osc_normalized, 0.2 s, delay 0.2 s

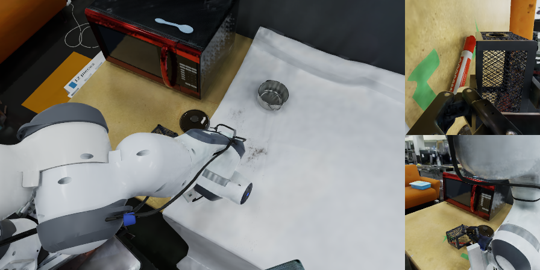R 499 -71 70, -4 92 -38, 0 38 92, 61. Camera 286 -415 943, 34 29 -89, 65 -76 0

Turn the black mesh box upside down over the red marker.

[0.000, 0.002, -0.003, 0.000, 0.000, 0.000, 0.51]
